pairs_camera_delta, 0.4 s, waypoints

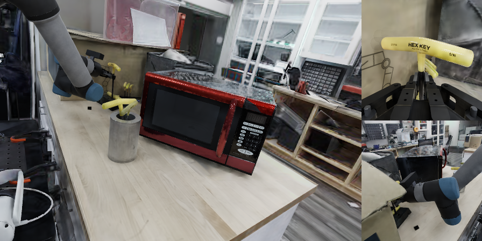R -370 -235 1123, 39 9 92, 86 33 -40, 9. Camera 439, 19 -91 -37

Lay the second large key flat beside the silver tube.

position x=+18 y=+20 z=-66 rotation rx=-23.5 ry=-7.5 rz=-13.4 grip=-9
